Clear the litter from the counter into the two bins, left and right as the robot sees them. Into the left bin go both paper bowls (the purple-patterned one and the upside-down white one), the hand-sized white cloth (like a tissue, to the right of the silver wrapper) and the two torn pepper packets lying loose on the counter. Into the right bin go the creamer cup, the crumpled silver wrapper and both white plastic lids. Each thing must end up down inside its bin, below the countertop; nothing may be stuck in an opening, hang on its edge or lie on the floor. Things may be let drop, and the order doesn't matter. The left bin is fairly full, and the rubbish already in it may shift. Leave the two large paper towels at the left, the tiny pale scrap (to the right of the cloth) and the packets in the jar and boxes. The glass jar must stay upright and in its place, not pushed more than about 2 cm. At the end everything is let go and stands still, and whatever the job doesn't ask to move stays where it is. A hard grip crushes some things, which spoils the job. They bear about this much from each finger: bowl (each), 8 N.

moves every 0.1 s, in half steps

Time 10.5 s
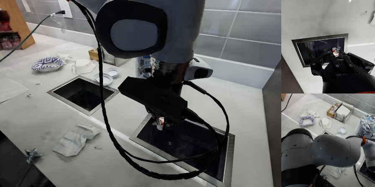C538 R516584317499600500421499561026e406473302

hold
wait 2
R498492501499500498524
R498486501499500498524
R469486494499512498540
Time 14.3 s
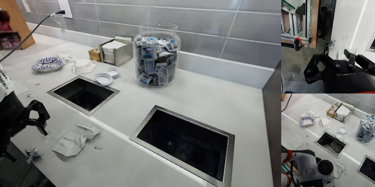C538 R427585299498600500541501591078e341446271

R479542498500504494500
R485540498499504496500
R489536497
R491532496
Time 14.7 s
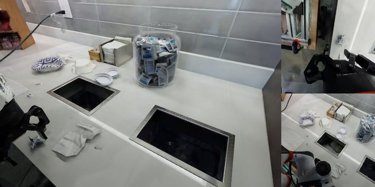C538 R426590299498600500542500591078e344446273

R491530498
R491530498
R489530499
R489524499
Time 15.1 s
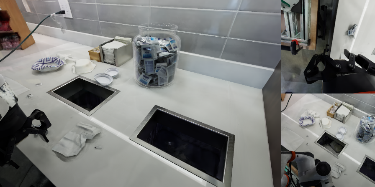C538 R426593298498600500542501591078e347446274

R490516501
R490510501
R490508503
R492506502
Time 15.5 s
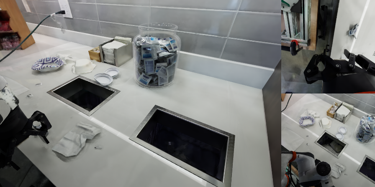C538 R426594298498600500542501591078e348445275

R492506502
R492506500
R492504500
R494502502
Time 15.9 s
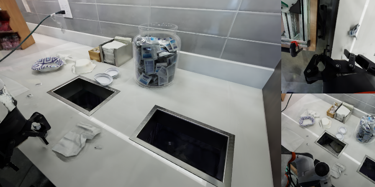C538 R425595298499600500543500590078e348445275

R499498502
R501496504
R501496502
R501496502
